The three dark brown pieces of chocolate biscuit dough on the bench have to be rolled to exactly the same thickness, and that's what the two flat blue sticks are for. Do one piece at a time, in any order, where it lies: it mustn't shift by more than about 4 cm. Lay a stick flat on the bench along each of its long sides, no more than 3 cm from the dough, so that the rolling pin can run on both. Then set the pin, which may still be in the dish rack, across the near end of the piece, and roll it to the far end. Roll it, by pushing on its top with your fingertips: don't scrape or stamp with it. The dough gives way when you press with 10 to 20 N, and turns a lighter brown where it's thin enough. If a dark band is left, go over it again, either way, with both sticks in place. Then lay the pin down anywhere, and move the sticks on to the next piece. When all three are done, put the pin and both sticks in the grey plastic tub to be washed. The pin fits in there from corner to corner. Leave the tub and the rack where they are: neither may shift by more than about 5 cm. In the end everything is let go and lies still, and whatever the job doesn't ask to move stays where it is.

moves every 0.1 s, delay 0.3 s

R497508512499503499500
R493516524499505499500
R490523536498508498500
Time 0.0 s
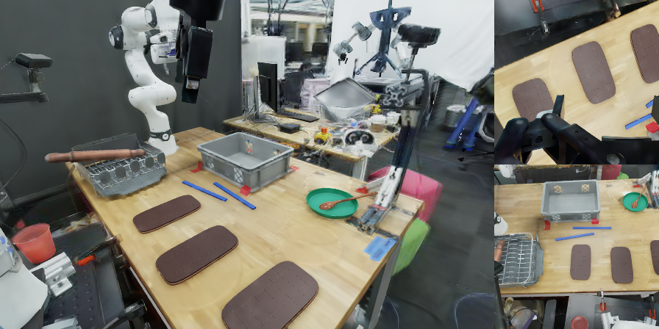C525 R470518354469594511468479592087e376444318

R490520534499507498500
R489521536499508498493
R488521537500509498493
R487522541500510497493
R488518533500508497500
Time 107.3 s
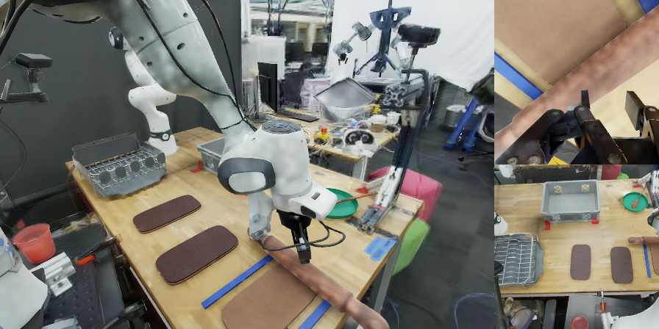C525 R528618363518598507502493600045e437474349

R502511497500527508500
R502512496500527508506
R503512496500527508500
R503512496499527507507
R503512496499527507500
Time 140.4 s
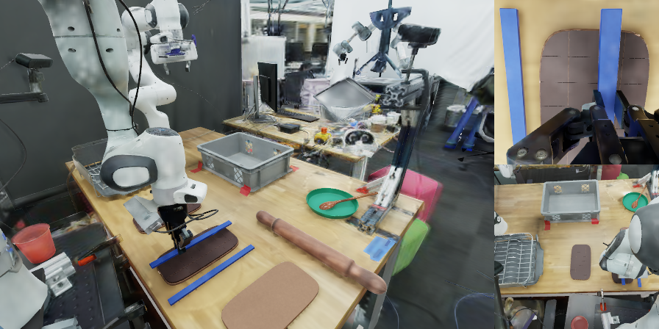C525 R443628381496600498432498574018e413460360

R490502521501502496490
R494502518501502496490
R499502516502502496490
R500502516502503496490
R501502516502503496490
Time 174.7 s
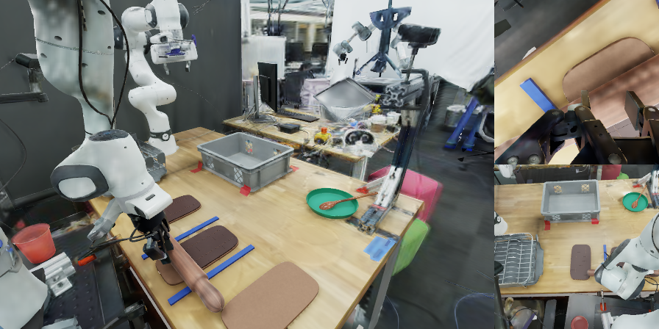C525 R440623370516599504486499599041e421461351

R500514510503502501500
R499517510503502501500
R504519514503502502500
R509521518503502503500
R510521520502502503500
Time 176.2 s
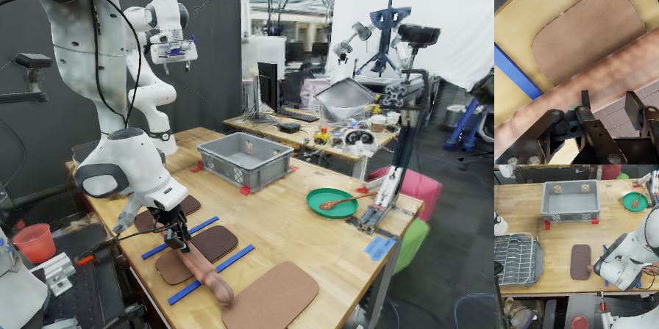C525 R451623379522597507487496599041e422463355

R507518517500501507500
R508518519500501507500
R508519518499501507500
R505518516499500506500
R501516513499500506500
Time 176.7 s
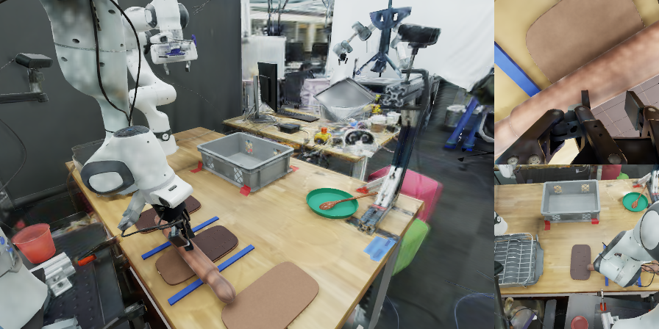C525 R454622382521597507487496599041e419463357

R496510508499500506500
R492503505499500506500
R490495503499500506500
R490486503500500505500
R492486504500500504500
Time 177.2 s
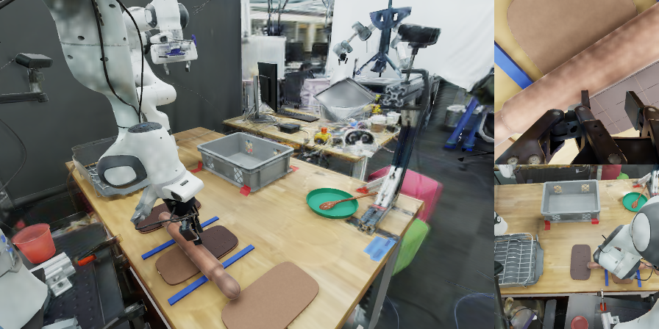C525 R458622386521598507488496599042e416462359

R496487505
R498489504
R498492502
R498494501
R498494500
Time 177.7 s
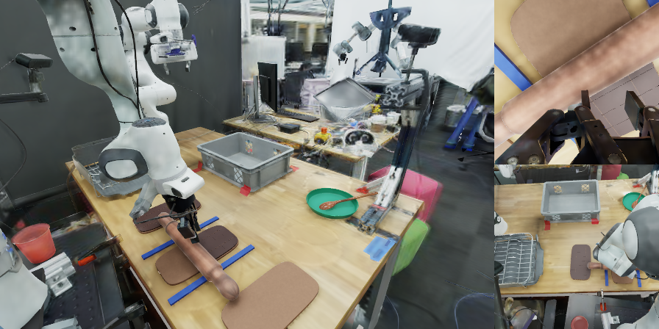C525 R456620386517598505488497599041e411460361

R498494501
R498495501
R498496500
R499498499
hold
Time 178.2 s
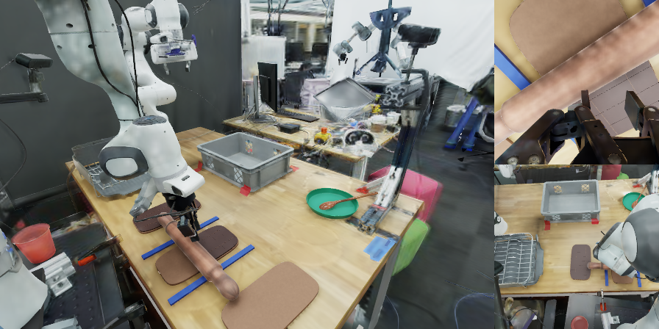C525 R456619386516599506488496599041e410459360

hold
hold
hold
hold
hold
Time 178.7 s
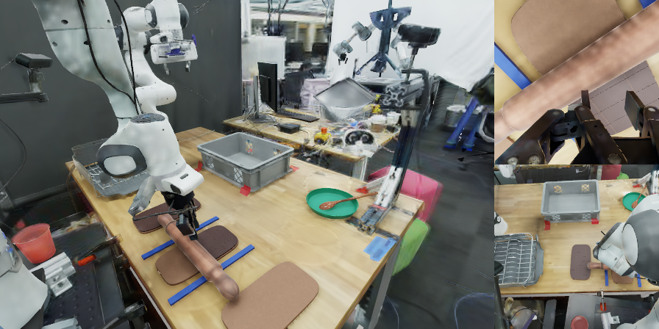C525 R455618386516599506488496599041e410458359

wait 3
R493502494501500499500
R486502488502500498500
R482504483502500497500
R481506480502500496500
R485510485502500497500
R488513493503500498500
R491514502503501499500
R495514507503501500500
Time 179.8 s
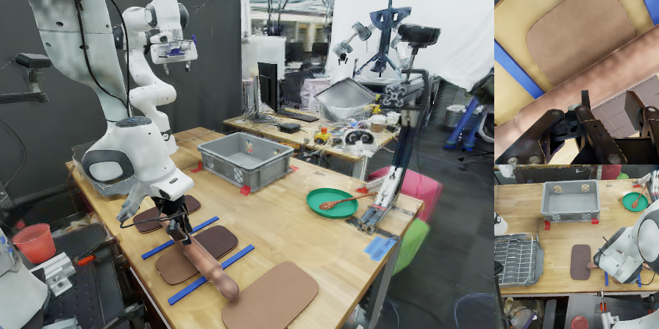C525 R451618381518598507487495599041e414458354

R496512510503502500500
R498510511503502500500
R500509512504502499500
R501509513504502499500
R501509513504502499500
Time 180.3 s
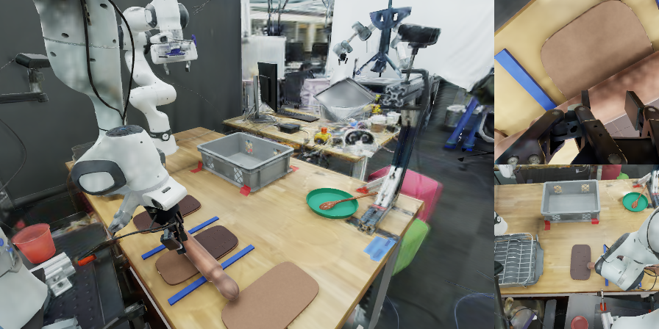C525 R448622377519598506486496599041e420461353

R501510513504502500500
R501511513504502500500
R501512514504502500500
R502514513504502500500
R501516513504502500500
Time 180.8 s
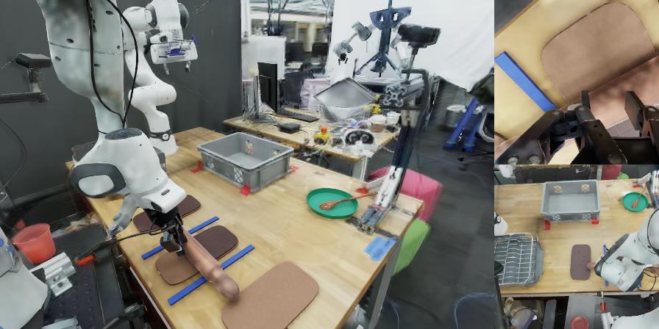C525 R448623377519598507486496599041e422462353

R506518517503502501500e519519509
R510520521503503501500e517520512
R512519523503503502500
R510520521502503503500
R508520519502502504500
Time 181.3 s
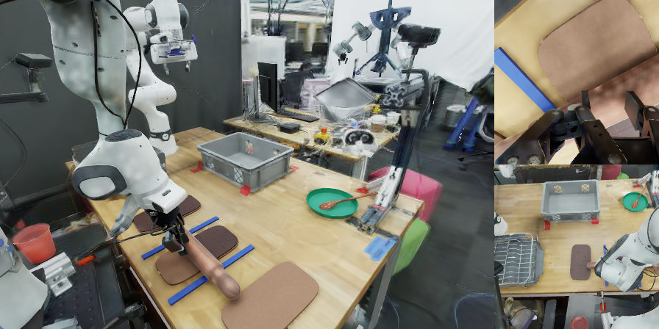C525 R450623378521597508485496599041e423464354

R506521518502502504500
R504521517501502505500
R503521515501502505500
R501521514500502505500
R500520513500502505500
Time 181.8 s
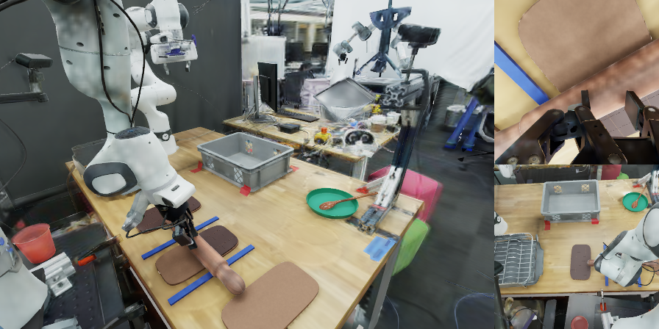C525 R455623383523597509485494599041e422464356

R500520512500502505500
R500519512500501504500
R503518514500501504500
R505518516500501504500
R508517518500501504500
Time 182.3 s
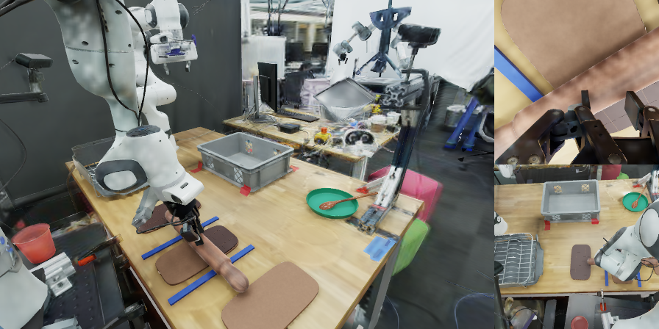C525 R459623387523597510487493599041e421464357

R508518519499501505500e503513518
R505516516499500505500
R505514516500500504500
R503508514500500504500
R500501511500500504500
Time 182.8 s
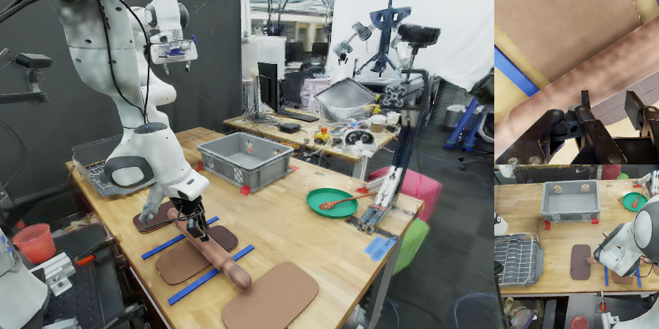C525 R463622390522597509487494599041e419464360

R498494509500500503500
R497486509
R498486508
R500487506
R500492504
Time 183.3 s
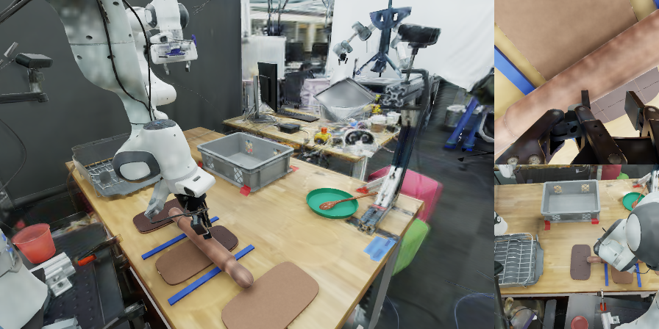C525 R464622391520598508487494599041e416463362

R500496500
R499498499
R499499499
R499498499
R499498499
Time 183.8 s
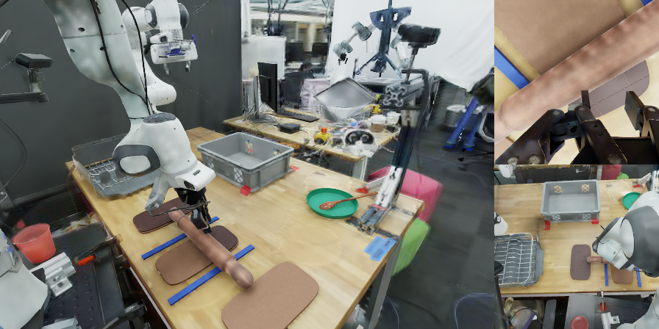C525 R464619393520598509487493599041e412461362

R499498500
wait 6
R491502492
R481504483
R479507481500499500500
R482509481
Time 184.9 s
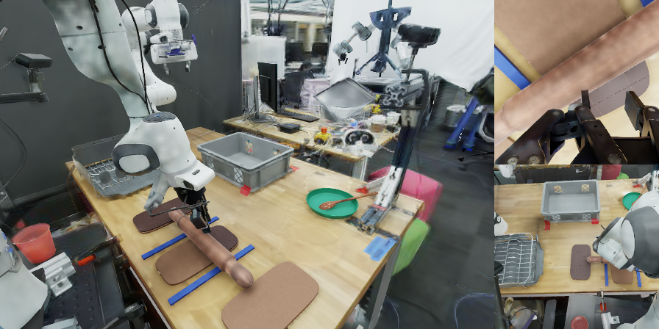C525 R463618393519598509487493599041e412461361

R491509488
R497510497
R500511503
R501512506
R501513507
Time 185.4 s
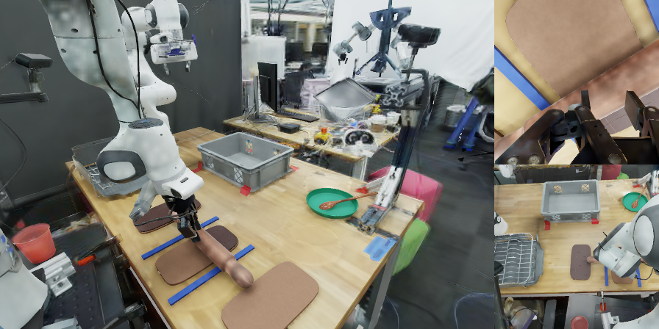C525 R456620386518598508487494599041e416461357

R501514506
R502514507
R502514507
R503515508
R503516509
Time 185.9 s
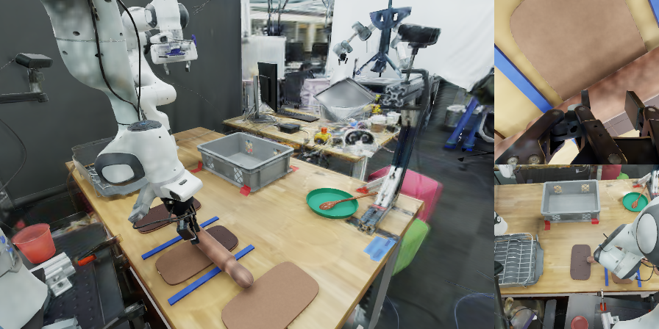C525 R456621385518598508486495599041e417461357

R504518509
R504520510
R510520516
R516519522503501499500
R518518524503501500500
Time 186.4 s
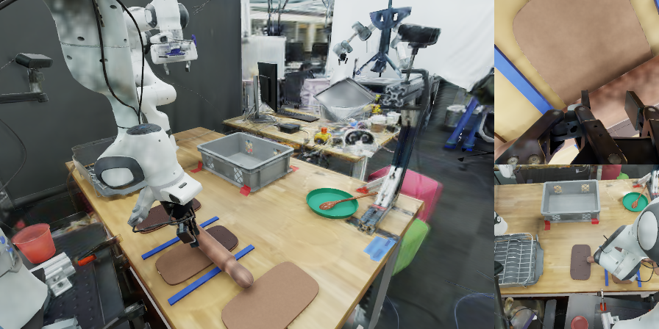C525 R456624384519598507485496599041e419463357

R517518524
R515518521
R512519518
R510519517
R509519516
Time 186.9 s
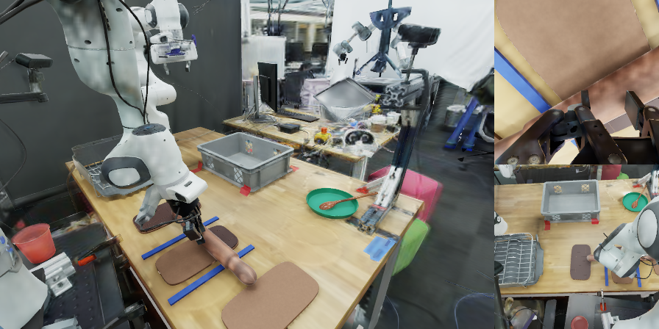C525 R460623388521597509485494599041e421464358

R509519515
R509519515
R512519518
R516518520
R518517521
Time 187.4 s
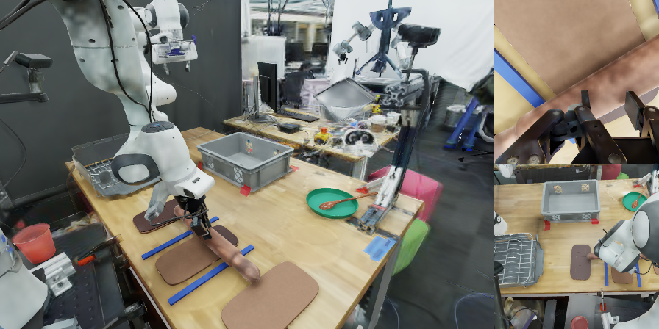C525 R464623392521597510485493599041e419464360

R519516521
R517515519
R515514516
R511508512
R508501509
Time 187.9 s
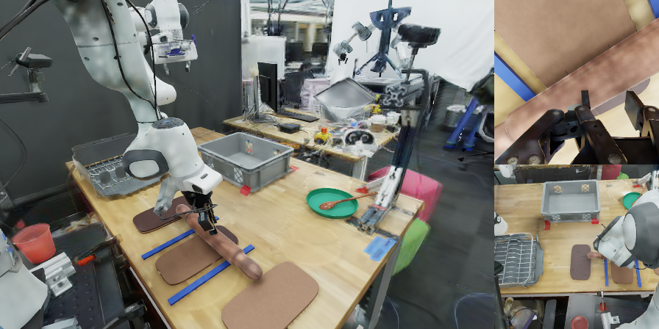C525 R468622396520598510485493599041e416465364

R507494506
R506486505
R505487505
R503490505
R501496503501503500500
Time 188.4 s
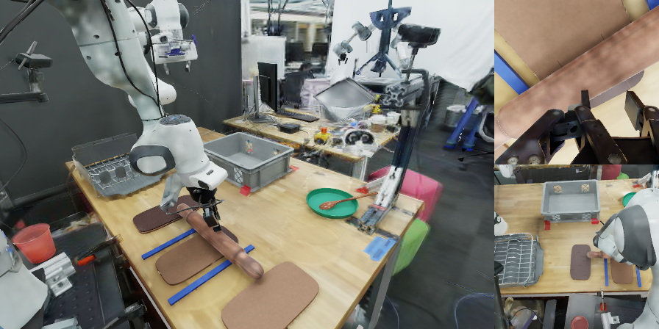C525 R470621399519598509484494598041e413464366

R500501500500503500500
R500503498500503500500
R500503498500503500500
R501503499
R501503499
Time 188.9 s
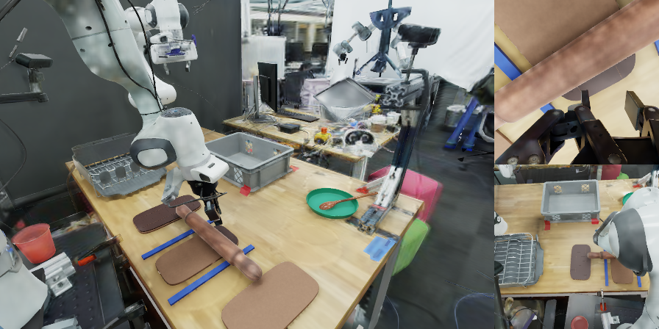C525 R471618400519598510484493598041e410462366

R502502500
R502502500
R502502500
R502502500
R502502500
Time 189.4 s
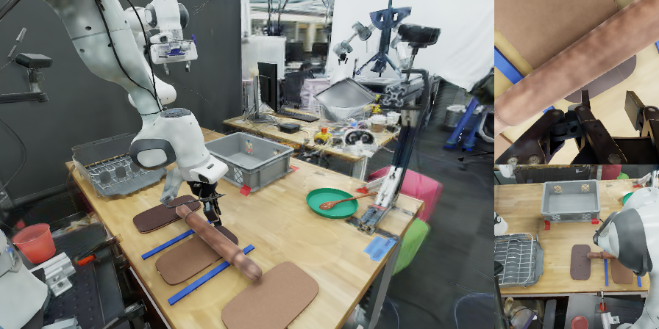C525 R470618400519598510486492599041e410462366

R491504490
R480506480
R475506475
R475508474
R478509476
R486508485
R492509492499497500500
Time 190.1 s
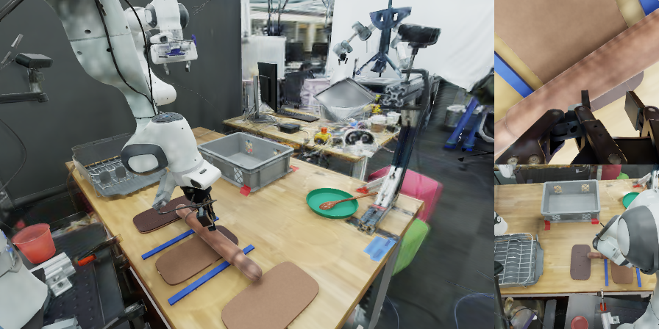C525 R465620395519598510488493599041e414463363

R497509497499496500500
R499508501499496500500
R500507503499496500500
R501507503500496500500
R503507503500497499500
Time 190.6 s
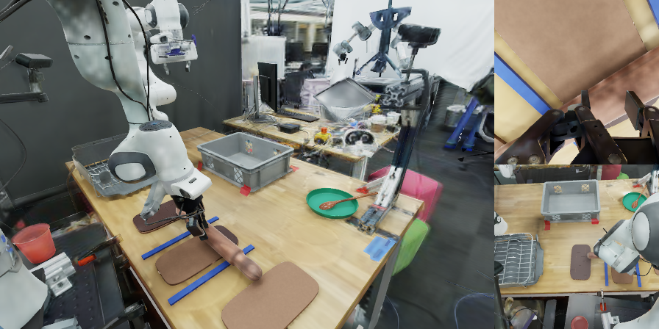C525 R461622390519598509488493599041e418463359

R503508504500497499500
R503509503500497500500
R503510504500497500500
R503513505500497500500
R503516504
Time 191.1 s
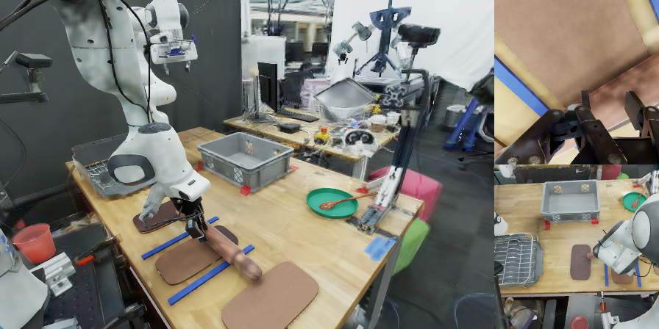C525 R460624390520598509488494599041e420464360

R508518509
R513520514
R516519517
R517519518499498503500
R513520515499498503500
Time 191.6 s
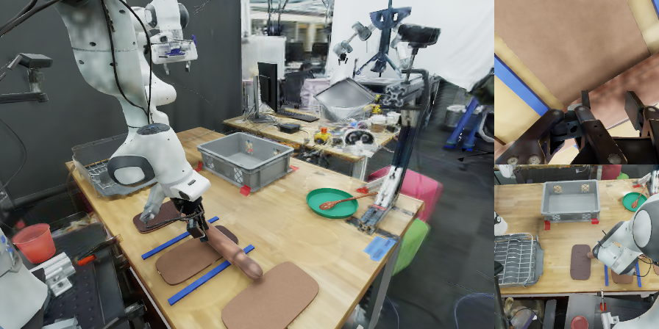C525 R462624391521597510487493599041e420465360

R510520511498498504500
R507521509498498504500
R505521507497498504500
R504520506497498504500
R504520506497498504500
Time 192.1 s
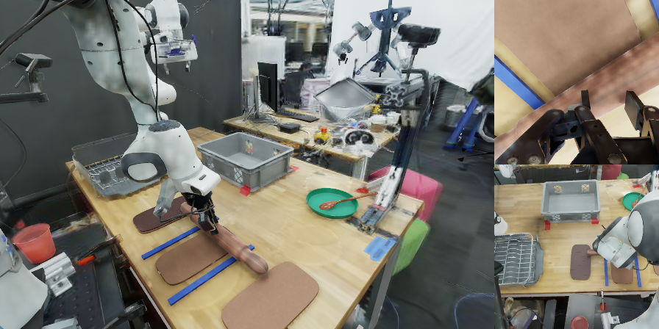C525 R469623397523597512487491599041e419466363

R508518509497498504500
R512518513498498504500
R516517517498499504500
R519517519498499504500
R518518519498499503500
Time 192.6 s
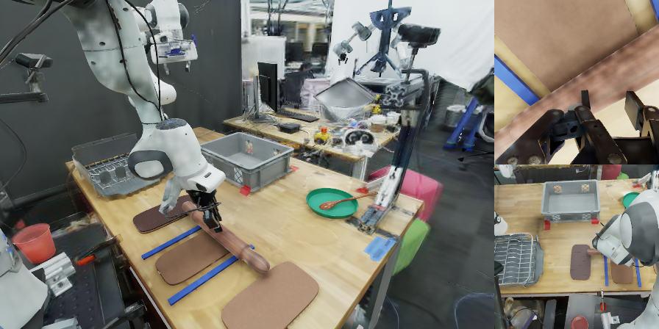C525 R472623400523597511486492599041e417467366

R517518518498500503500
R512517514498500502500
R508516510498500503500e502514515
R503509505498500503500
R500502502498500503500
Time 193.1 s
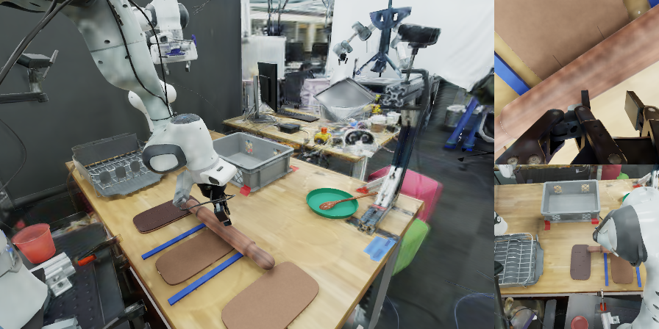C525 R478622405522597511485492599041e414468370

R498494500498499503500
R498486500498499503500
R498486501499499503500
R498486502
R497489503
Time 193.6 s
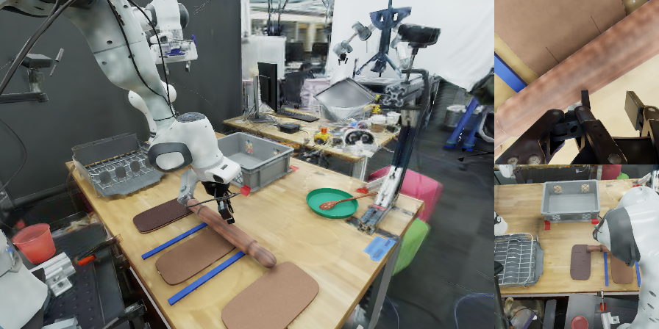C525 R480622407521597510486493599041e413469372

R497492502
R496493501
R496493501
R497493501
R497494500
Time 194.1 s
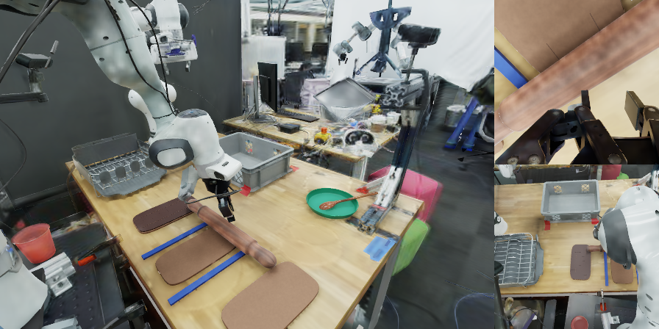C525 R480620407520597510486493599041e411468372

R497497499
R498499498
R499501498
hold
hold
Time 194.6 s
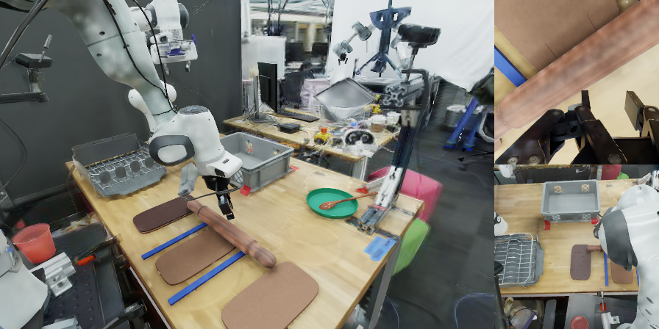C525 R479618407519598510485493599041e410466372

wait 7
R501501500500504500500
R500501500500507501500
R499502499499513503505
R496503499499518504505
R496504499499522505509
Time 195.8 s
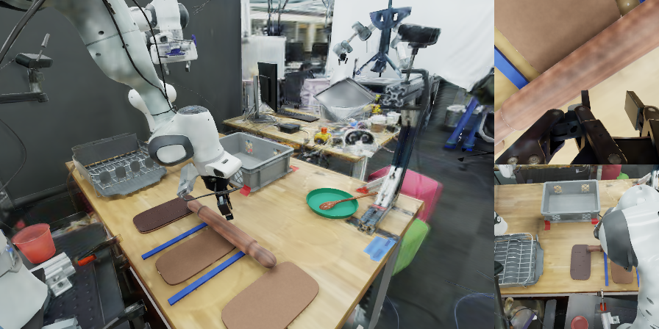C525 R479618407519598510488493599041e409466372

R497504500500524506500
R498506500500525506507
R500507500499526506500
R502508500499526506507
R502509501499526506500
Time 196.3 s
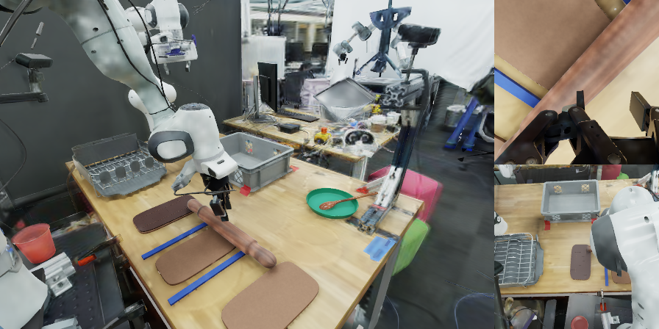C525 R476617405514599505516493598051e404466374

R502510501499526505508
R502510502500527505500
R502511502500527505507
R502512503500527506500
R503519504500523505505
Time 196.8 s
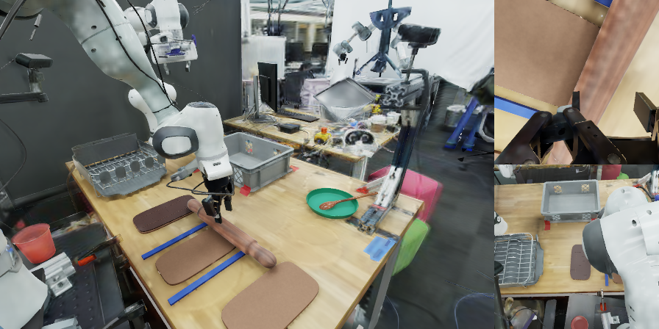C525 R474618403506600500548496588062e402467377

R504525504500518504500
R505532505500511502500
R505537505500507501500
R505531507501504500500
R506528508
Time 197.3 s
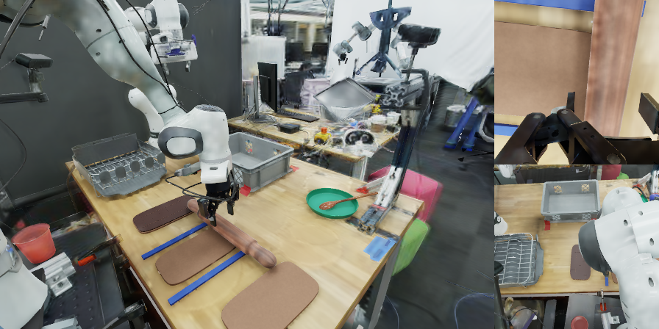C525 R473622402500600499570501572067e402470380

R508525508
R507519508
R507514507
R507511506
R507509506
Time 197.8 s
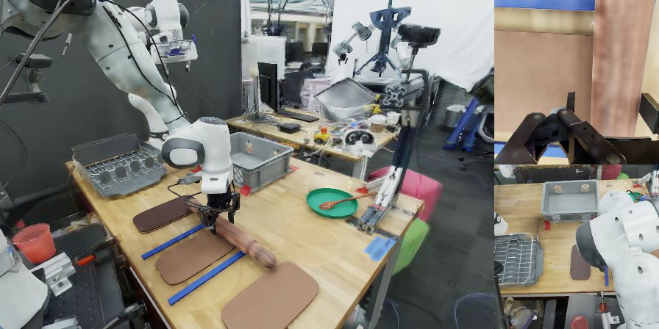C525 R473629402499600498572502569067e404475384

R506508507
R506507507
R505507505501499499460
R504506503501499500460
R503504502501499500460
